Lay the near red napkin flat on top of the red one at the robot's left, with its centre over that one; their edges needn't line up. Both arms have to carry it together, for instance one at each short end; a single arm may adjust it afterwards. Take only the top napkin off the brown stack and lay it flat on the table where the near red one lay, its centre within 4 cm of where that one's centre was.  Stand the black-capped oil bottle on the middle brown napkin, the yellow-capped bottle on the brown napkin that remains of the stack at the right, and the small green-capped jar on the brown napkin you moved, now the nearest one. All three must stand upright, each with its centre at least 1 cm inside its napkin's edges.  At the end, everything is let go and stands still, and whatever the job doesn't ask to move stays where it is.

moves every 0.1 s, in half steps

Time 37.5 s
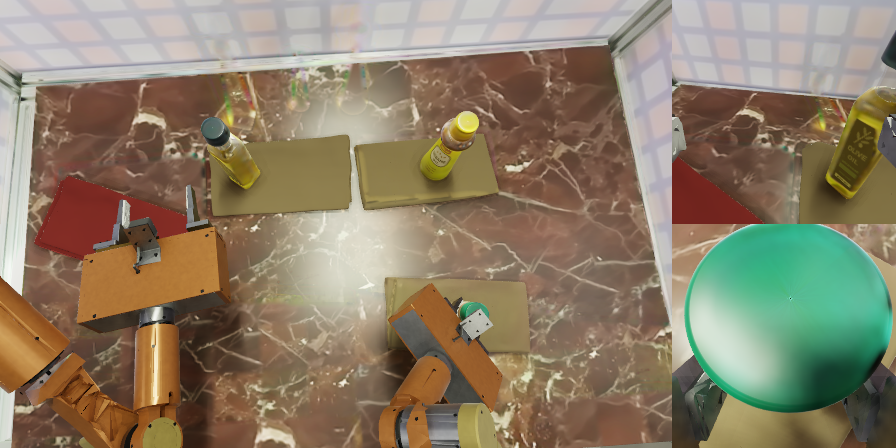C580 R551664246550579536559499420036e570650174 L441632285479534592598500522078e404572272

R500500500500500500530
R500500500500500500530
R495490497500500500521
R489482492
R480464483e485500528
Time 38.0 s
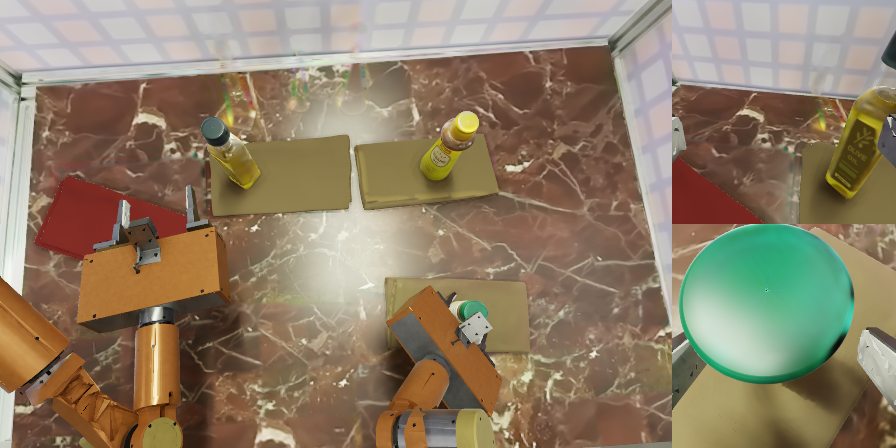C580 R549662244550579536559499420065e568650175 L441632285479534592598500522078e404572272

R469448478e474498540
R465442480
R466440478
R476458485
R484470491
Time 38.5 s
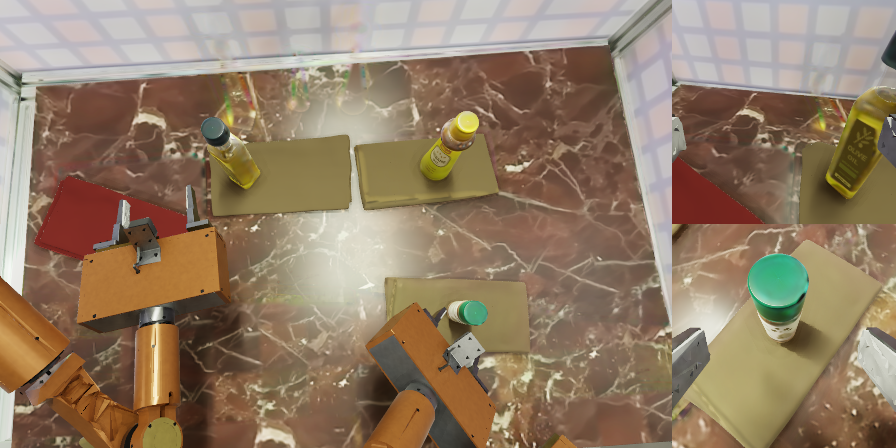C580 R542649239550579536560499420065e560649183 L441632285479534592598500522078e404572272

R493486495e496498519
R497496500e502500514
hold
hold
hold
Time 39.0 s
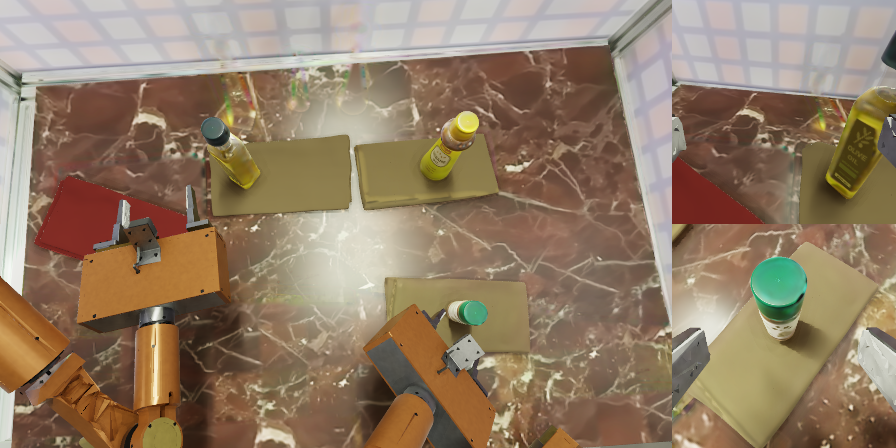C580 R541648239550579536560499420065e559649185 L441632285479534592598500522078e404572272

hold
hold
hold
hold
hold
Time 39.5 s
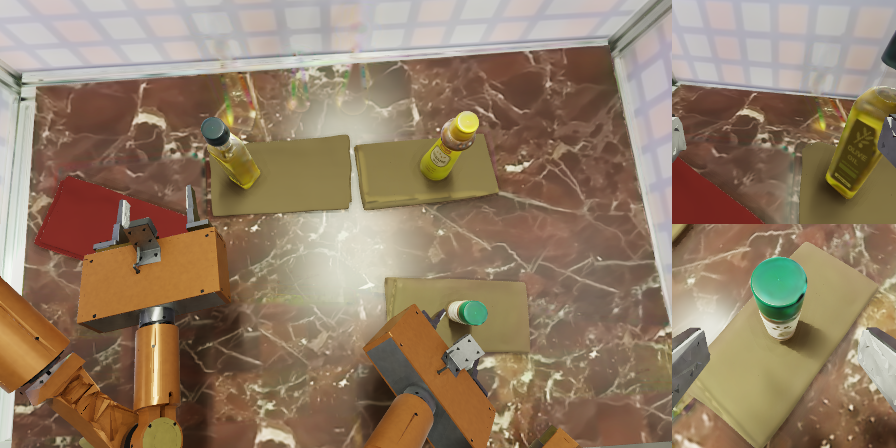C580 R541648239550579536560499420065e559649185 L441632285479534592598500522078e404572272

hold
hold
hold
hold
hold
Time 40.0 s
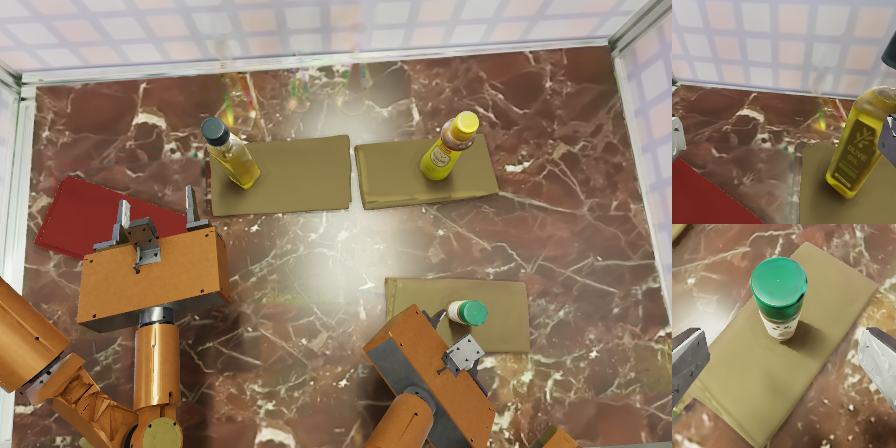C580 R541648239550579536560499420065e559649185 L441632285479534592598500522078e404572272

done
